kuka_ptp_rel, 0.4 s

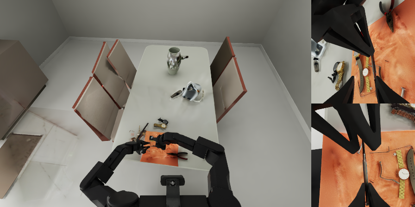R joints -59 15 80 -76 -59 23 55, 446 75 88, 6 48 -87, 99 -12 0, 4. L joints 31 -42 -44 90 -18 -39 22, 447 136 102, 33 -84 -43, -70 9 -71, 29. Camera -53 43 1200, 64 3 -77, 1 -100 -3

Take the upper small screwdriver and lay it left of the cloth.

R: PTP_REL {A1 0.58, A2 0.03, A3 -0.70, A4 -0.35, A5 0.37, A6 -0.23, A7 0.37}
R: GRIP(0.0)
L: GRIP(29.7)
